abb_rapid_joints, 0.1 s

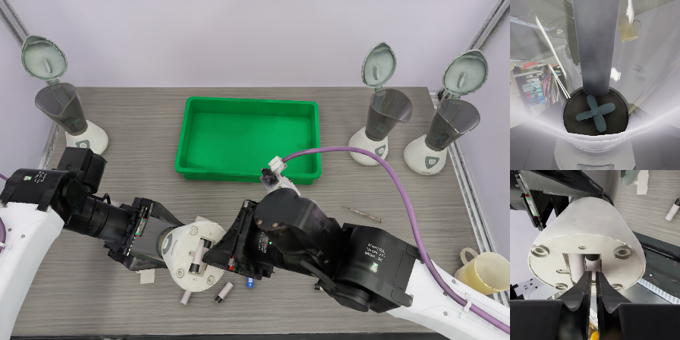R joints 61 80 85 -41 -1 73, 163 66 305, 37 72 -59, -1 -63 -78, 6. L joints -5 79 74 -83 47 -69, 200 141 245, -5 -73 -68, 90 -33 28, 61. Camera -3 7 850, 50 -1 -86, -1 -100 1
T_ROB_R: MoveAbsJ [61.0,79.8,84.8,-41.0,-1.3,72.8], vmax, fine, tool0;
T_ROB_R: g_MoveTo 5.7;
T_ROB_L: MoveAbsJ [-5.0,79.4,74.2,-83.1,46.5,-69.4], vmax, fine, tool0;
T_ROB_L: g_MoveTo 60.9;

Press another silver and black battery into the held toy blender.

T_ROB_R: MoveAbsJ [61.4,80.5,87.2,-41.4,-3.8,71.8], vmax, fine, tool0;
T_ROB_R: g_MoveTo 4.9;
T_ROB_L: MoveAbsJ [-5.0,79.4,74.2,-83.1,46.1,-69.7], vmax, fine, tool0;
T_ROB_L: g_MoveTo 20.7;
